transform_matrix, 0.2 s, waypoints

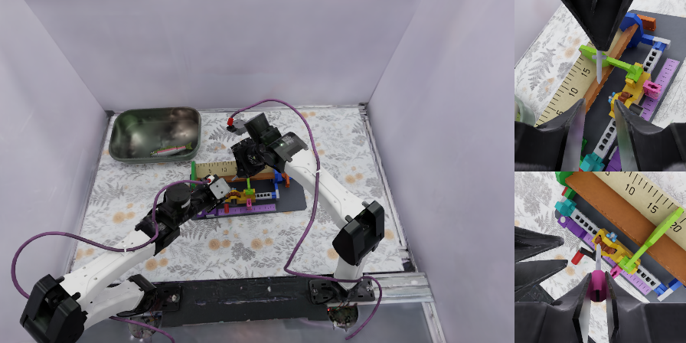R 329 0 222, 29 58 -76, 64 -71 -29, 16. L 294 58 194, 65 -70 -30, -76 -55 -35, 31. Camera -81 -27 966, 48 -3 -88, -4 -100 1
right matrix: 0.708 0.644 0.291 0.329 0.407 -0.708 0.577 0.000 0.578 -0.290 -0.763 0.222; gripper: 0.016
left matrix: -0.077 -0.759 0.646 0.294 -0.453 -0.551 -0.701 0.058 0.888 -0.347 -0.302 0.194; gripper: 0.031

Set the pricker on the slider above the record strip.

right matrix: 0.725 0.630 0.280 0.327 0.407 -0.719 0.564 -0.004 0.556 -0.295 -0.777 0.222; gripper: 0.000
left matrix: -0.037 -0.775 0.630 0.299 -0.480 -0.539 -0.692 0.063 0.876 -0.328 -0.352 0.194; gripper: 0.060
